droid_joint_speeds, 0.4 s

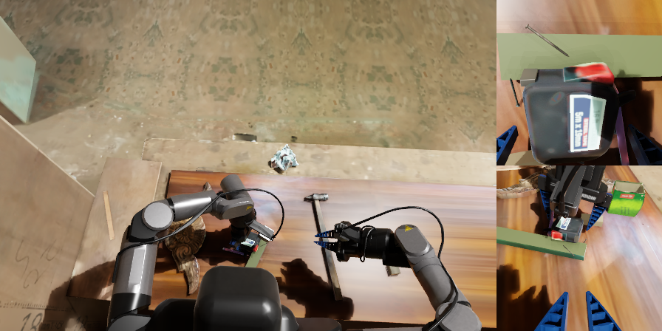R joints -29 -106 52 -100 13 -58 -22, 307 -270 222, 14 80 -59, 99 -17 1, 15. L joints -90 24 -87 -70 -73 -70 -39, 330 -31 76, -24 -14 -96, -91 38 18, 91. Camera 53 -37 1326, 41 1 -91, 6 -100 2

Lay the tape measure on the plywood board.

[0.00, 0.00, 0.00, 0.00, 0.00, 0.00, 0.00, 0.85, 0.03, -0.03, -0.01, 0.01, -0.03, 0.04, 0.01, 0.65]
